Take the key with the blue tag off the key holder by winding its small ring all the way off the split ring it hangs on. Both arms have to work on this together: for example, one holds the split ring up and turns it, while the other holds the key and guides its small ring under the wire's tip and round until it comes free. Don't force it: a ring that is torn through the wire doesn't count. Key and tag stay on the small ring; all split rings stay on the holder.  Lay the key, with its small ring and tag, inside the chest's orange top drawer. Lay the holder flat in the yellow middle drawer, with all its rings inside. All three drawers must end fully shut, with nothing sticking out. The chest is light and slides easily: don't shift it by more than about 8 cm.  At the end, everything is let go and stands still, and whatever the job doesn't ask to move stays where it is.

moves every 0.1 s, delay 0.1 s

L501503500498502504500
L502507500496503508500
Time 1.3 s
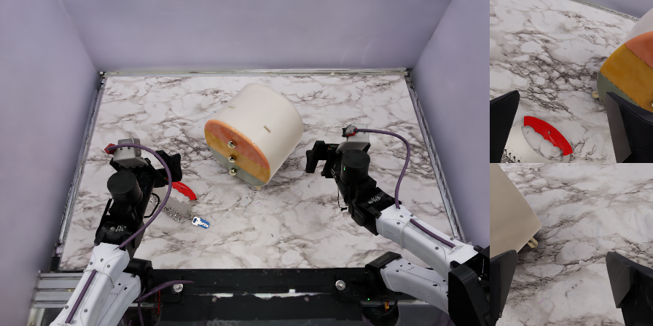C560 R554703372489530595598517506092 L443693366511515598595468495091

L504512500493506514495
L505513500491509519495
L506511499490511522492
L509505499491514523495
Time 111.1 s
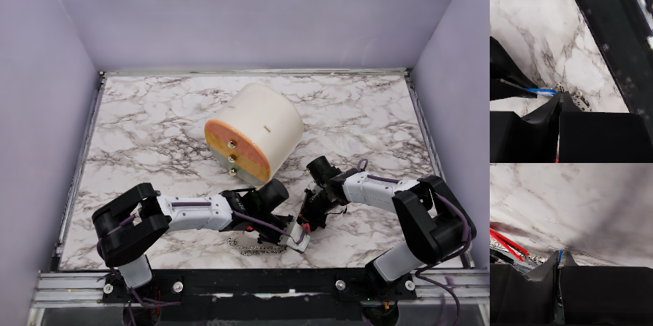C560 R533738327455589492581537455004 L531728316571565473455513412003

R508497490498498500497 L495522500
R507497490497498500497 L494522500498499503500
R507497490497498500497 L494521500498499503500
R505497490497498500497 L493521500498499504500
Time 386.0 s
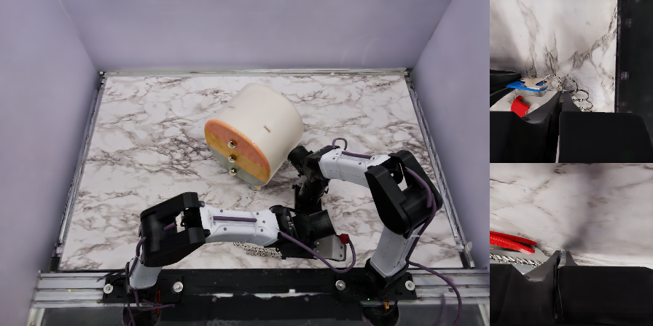C560 R536739329479594473597517482003 L535736316539592508486515402003

R502501504 L507494495496505490500
R502501504 L507495495496505493500
R502501504 L506495495496504495500
R502501504 L506495495496504495500
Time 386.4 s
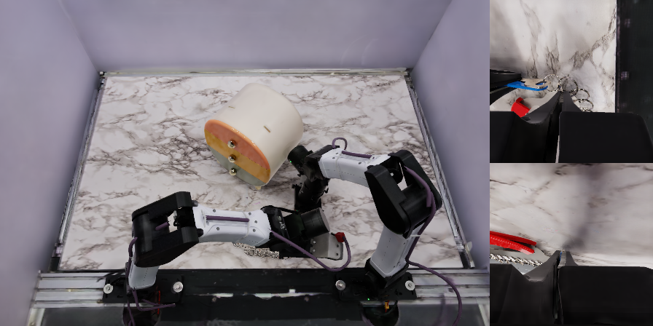C560 R536739329479594473597517482003 L535735316545589508487515402003

R502501504 L506495495496504495500
R501501503 L505495495497504496500
R500501503 L504496495497503497500
R500501503 L503496497499502498500
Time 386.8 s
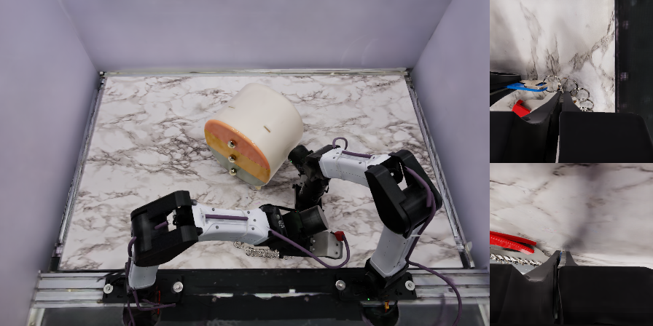C560 R537739329479594473597517482003 L536735316547588505486513402003

R500501503 L503496498
R499501503 L502496498
R499501503 L502497498
R499501502 L502498498
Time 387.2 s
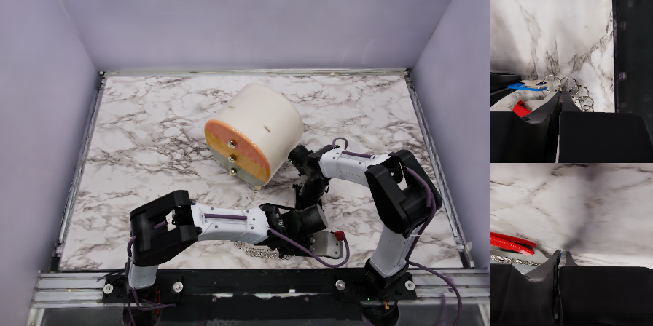C560 R537739329479594473597516483003 L536735316548588504485512402003

R499501502 L501498499
L501499499
L501499499
L501499499
L501499499
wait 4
L501499499499501498500
R499500501 L501499499499501496500
R498500501 L500499499499501493500
R496500501 L500499499498501490500
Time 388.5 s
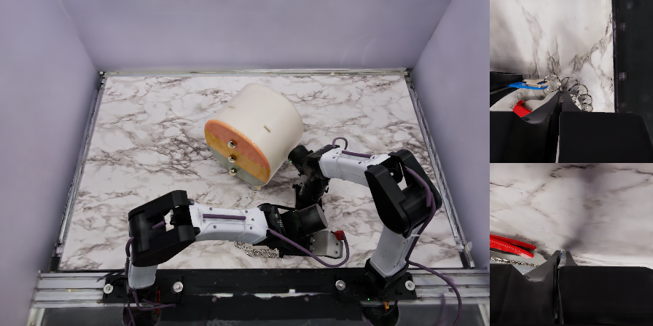C560 R537739329480594473597516483003 L536734316549587504485513402003

R496500501 L500499499497502488500
R496500502 L500499499496502487500
R496500502 L501499498496502489500
R496500502 L501499498496502491500
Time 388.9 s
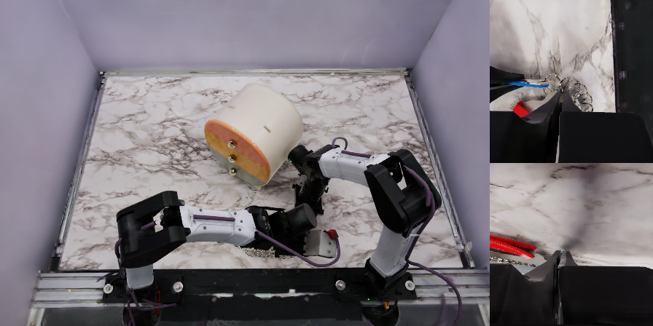C560 R537739329480594473597516482003 L536733316559581504486515402003

R497500502 L502500498496502494500
R497500502 L503500498497502496500
R497500502 L502500498497502497500
R497500502 L502500498498501498500
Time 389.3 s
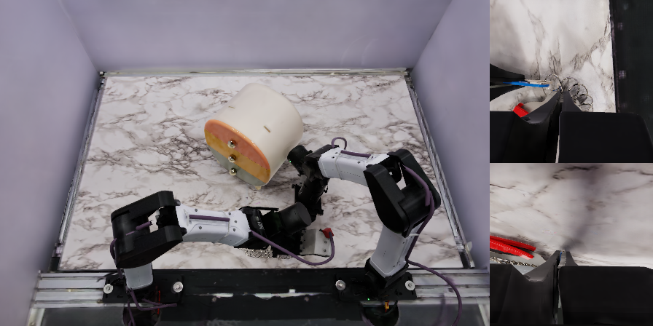C560 R536739329480594473597516482003 L535733316562578502486514402003

R497500502 L502500498498501498500
R497500502 L503499498498501498500
R498500503 L503499498
R498499503 L503499498
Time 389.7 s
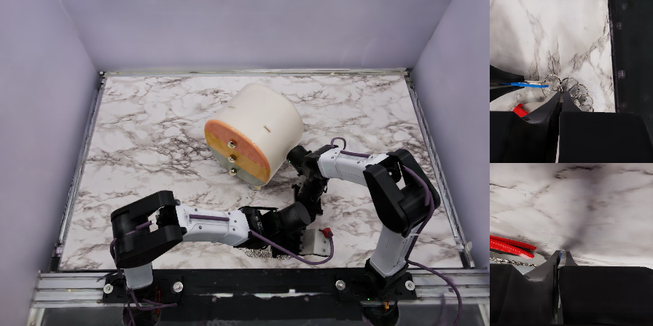C560 R536739329480594473597515483003 L535734316563578501485513402003

R498499503 L502499498
R498499502 L502499498
R498499502 L502499498
R498499502 L502499498
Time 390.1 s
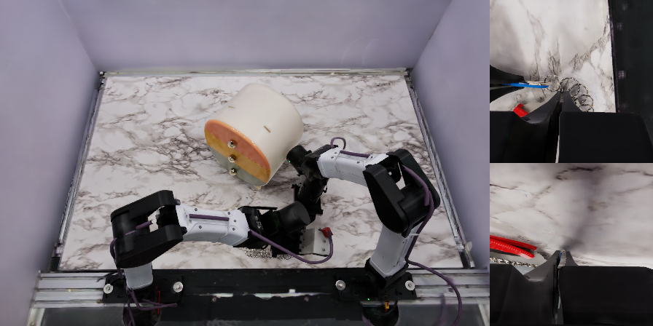C560 R536739329480594473597515483003 L535734316563577501485513402003

R498499502 L502499498
R498500502 L502499498
R498500502 L502499498
R498500501 L502499498499501498500
R498500501 L501499498499501496500
L501498498498501493500
R498500500 L501497498498502491500
L501497498498502489500
